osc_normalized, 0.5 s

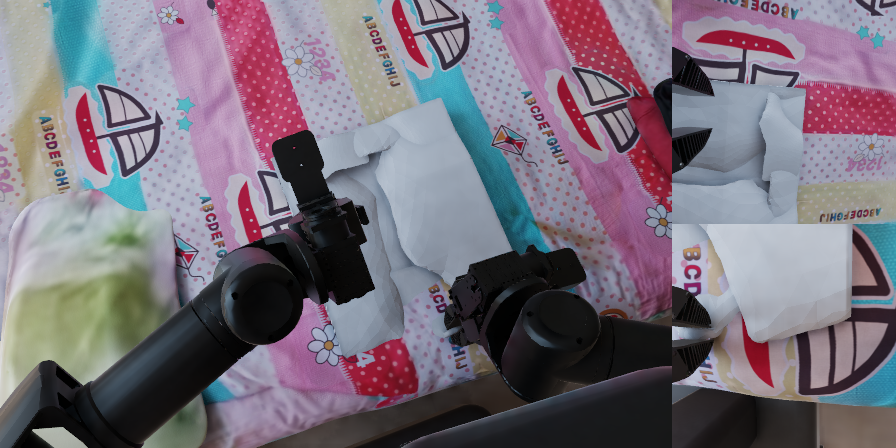R 214 -161 24, -8 12 -99, -100 0 8, 9. L 419 -16 140, 47 -8 -88, 1 -100 9, 27. Camera 160 54 929, 29 -10 -95, -34 -94 0

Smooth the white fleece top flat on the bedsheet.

[0.043, 0.001, 0.217, -0.001, -0.005, 0.001, 1.00, 0.016, 0.011, 0.057, 0.000, 0.000, 0.000, 0.41]
